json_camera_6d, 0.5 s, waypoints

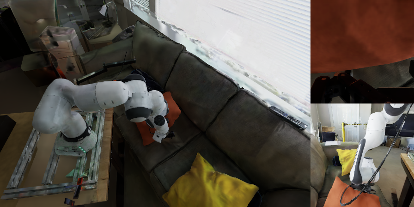R 86 289 1224, 17 54 82, 96 -27 -3, 88. Camera 1353, 0 -63 -78
{"arm": {"position": [0.086, 0.289, 1.224], "rotation": [-0.205, -0.796, 0.569, 0.964, -0.266, -0.026], "gripper": 0.088}}

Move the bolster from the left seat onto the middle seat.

{"arm": {"position": [0.104, 0.237, 1.155], "rotation": [-0.252, -0.816, 0.521, 0.955, -0.297, -0.003], "gripper": 0.087}}
